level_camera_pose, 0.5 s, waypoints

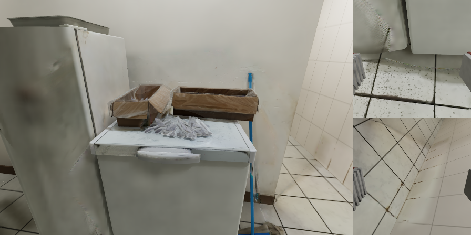R 978 510 255, 21 47 86, 61 -75 26, 70. L -384 770 455, 1 68 73, 100 3 -4, 70. Base. Head 0 21. Camera 379, 0 36 93, 100 1 0
R745627314521547586561425526070 L404692364501568573600503496070 B500500500 E500500

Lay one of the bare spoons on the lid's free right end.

R738612309505581559557450565070 B500500499
